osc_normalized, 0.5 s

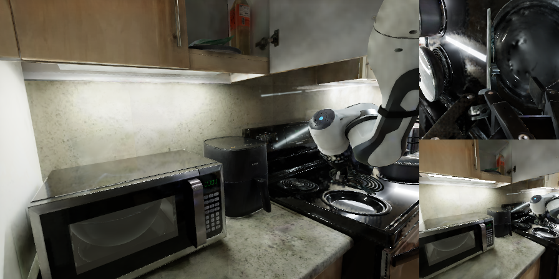R 456 -355 181, 6 -74 -67, -6 66 -75, 44. Camera 163 485 455, 80 -58 -15, -59 -81 -5

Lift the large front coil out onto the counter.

[0.051, -0.244, 0.193, -0.073, -0.017, 0.018, 0.01]
